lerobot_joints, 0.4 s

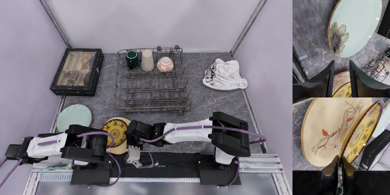R joints 75 101 57 -5 -5 -97, 124 134 76, 5 67 -74, 6 74 67, 5. L joints 90 58 33 -52 37 -9, 109 442 91, 60 16 -78, 79 2 61, 25. Camera -109 15 853, 49 3 -87, 1 -100 -3
{"right_j1.pos": 75.5, "right_j2.pos": 101.1, "right_j3.pos": 57.2, "right_j4.pos": -4.6, "right_j5.pos": -5.4, "right_j6.pos": -97.3, "right_grip.pos": 6, "left_j1.pos": 89.7, "left_j2.pos": 58.1, "left_j3.pos": 32.7, "left_j4.pos": -52.4, "left_j5.pos": 37.1, "left_j6.pos": -8.9, "left_grip.pos": 29}

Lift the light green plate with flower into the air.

{"right_j1.pos": 75.6, "right_j2.pos": 101.4, "right_j3.pos": 57.2, "right_j4.pos": -4.8, "right_j5.pos": -5.2, "right_j6.pos": -97.3, "right_grip.pos": 0, "left_j1.pos": 95.8, "left_j2.pos": 60.8, "left_j3.pos": 30.2, "left_j4.pos": -56.4, "left_j5.pos": 40.1, "left_j6.pos": -4.7, "left_grip.pos": 29}
